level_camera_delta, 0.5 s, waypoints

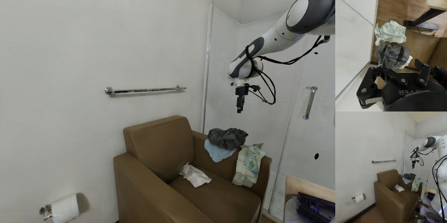R 486 194 875, 2 100 -3, -57 -2 -82, 88. Camera 400, 0 21 98, 100 0 0

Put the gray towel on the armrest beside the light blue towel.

R499502506504504501500
